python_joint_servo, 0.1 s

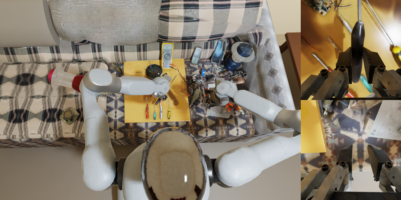R joints 18 21 -81 107 138 -37 51, 365 -323 131, 2 -1 -100, -6 -100 0, 24. L joints -23 -81 94 -83 -134 33 -39, 444 -29 75, 10 -7 -99, -59 -81 -1, 18. Camera 17 45 1333, 32 -1 -95, -3 -100 0
right.servo_j([0.321, 0.367, -1.418, 1.869, 2.415, -0.651, 0.892])
right.gripper.move(0.024)
left.servo_j([-0.399, -1.419, 1.647, -1.452, -2.345, 0.572, -0.675])
left.gripper.move(0.018)

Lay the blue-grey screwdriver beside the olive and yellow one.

left.servo_j([-0.295, -1.516, 1.536, -1.458, -2.609, 0.300, -1.001])
left.gripper.move(0.000)
